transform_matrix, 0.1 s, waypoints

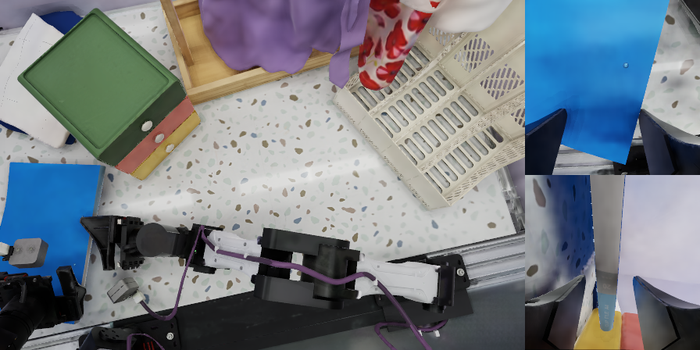R 244 327 55, 18 97 -14, 3 14 99, 53. L 132 399 70, 47 1 -88, -11 -99 -7, 76. Camera 147 -4 758, 18 -3 -98, -21 -98 0
right matrix: -0.982 0.033 0.184 0.244 0.187 0.135 0.973 0.327 0.007 0.990 -0.139 0.055; gripper: 0.053
left matrix: 0.876 -0.110 0.469 0.132 -0.130 -0.992 0.010 0.399 0.464 -0.070 -0.883 0.070; gripper: 0.076

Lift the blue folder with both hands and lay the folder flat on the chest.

right matrix: -0.980 0.056 0.191 0.248 0.198 0.176 0.964 0.339 0.021 0.983 -0.184 0.030; gripper: 0.054
left matrix: 0.858 -0.099 0.505 0.140 -0.177 -0.978 0.108 0.420 0.483 -0.182 -0.856 0.081; gripper: 0.074
